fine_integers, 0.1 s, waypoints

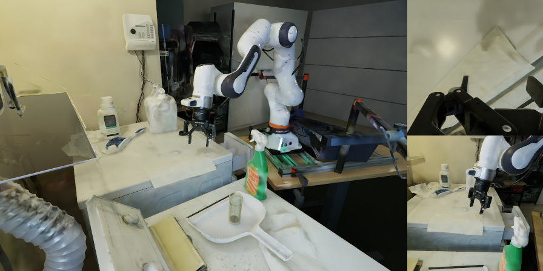R 523 286 66, 12 16 -98, -90 43 -4, 80. Camera 618 1159 482, -12 -91 -39, -99 14 -1
52307,28640,6554,-15847,24873,1050,7973

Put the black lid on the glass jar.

52041,21882,7143,-9503,27377,249,7931
